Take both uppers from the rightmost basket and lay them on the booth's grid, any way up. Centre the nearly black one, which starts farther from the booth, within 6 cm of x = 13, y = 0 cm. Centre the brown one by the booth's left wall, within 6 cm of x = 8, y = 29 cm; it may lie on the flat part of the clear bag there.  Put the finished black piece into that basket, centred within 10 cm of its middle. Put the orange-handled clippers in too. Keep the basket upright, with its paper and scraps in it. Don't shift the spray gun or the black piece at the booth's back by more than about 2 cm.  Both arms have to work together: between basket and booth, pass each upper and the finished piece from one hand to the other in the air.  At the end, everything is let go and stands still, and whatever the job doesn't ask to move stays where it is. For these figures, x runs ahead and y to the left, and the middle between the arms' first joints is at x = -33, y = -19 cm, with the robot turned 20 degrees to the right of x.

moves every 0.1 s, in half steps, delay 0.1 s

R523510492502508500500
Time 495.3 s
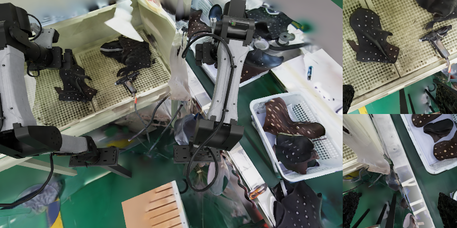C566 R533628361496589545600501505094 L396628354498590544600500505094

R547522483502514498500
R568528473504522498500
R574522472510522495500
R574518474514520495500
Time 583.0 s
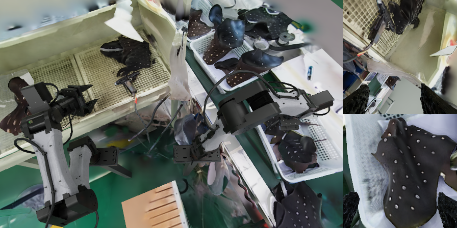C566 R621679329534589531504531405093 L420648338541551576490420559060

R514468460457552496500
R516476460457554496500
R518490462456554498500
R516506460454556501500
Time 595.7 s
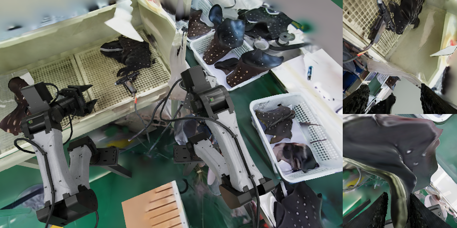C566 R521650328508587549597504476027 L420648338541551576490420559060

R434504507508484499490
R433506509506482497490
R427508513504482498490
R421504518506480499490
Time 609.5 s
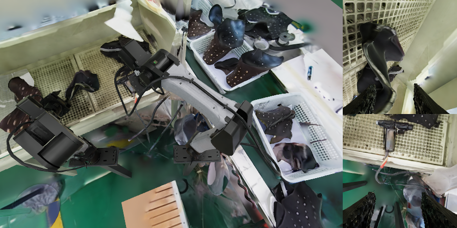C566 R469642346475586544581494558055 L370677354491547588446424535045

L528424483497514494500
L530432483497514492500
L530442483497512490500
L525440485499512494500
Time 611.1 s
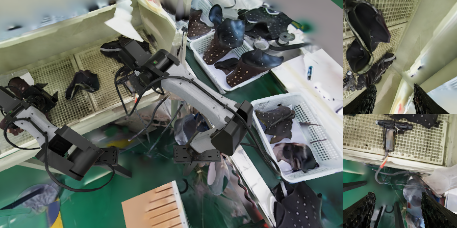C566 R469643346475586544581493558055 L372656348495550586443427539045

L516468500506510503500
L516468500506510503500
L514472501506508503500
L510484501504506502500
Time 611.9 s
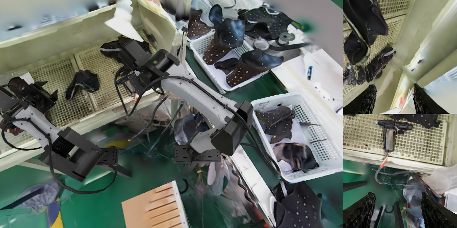C566 R469643346475586544581493558055 L374652348499547588446426539045

hold
hold
hold
hold
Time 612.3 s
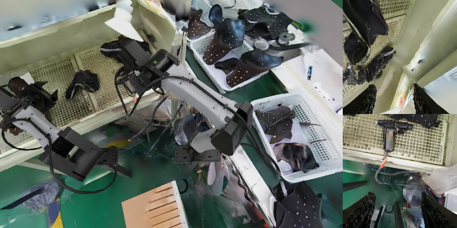C566 R469643346475586544581493558055 L374652348499547588446426539045

hold
hold
hold
hold
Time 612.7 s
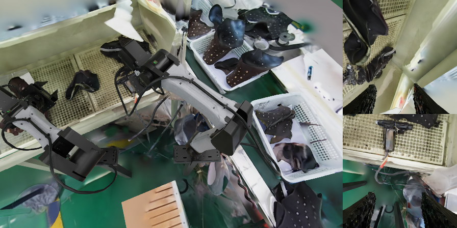C566 R469643346475586544581493558055 L374652348499547588446426539045

hold
hold
hold
hold
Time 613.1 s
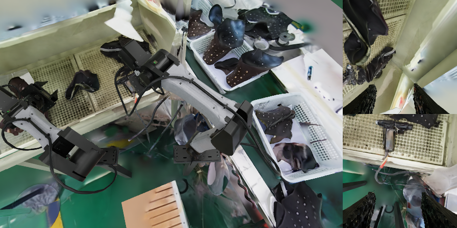C566 R469643346475586544581493558055 L374652348499547588446426539045

done
